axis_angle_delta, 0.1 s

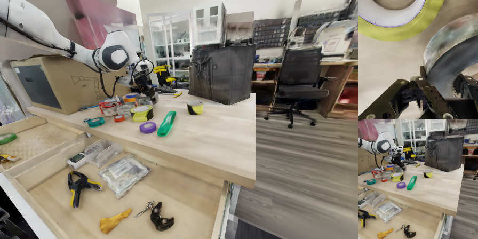R 848 -125 65, 32 -13 -94, 38 93 0, 38. Camera 269 -600 281, 79 42 -44, 43 -90 -7

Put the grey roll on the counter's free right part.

position: -0.1 0.0 1.0; rotation: -0.38 0.79 0.49 0.5; gripper: 0.0
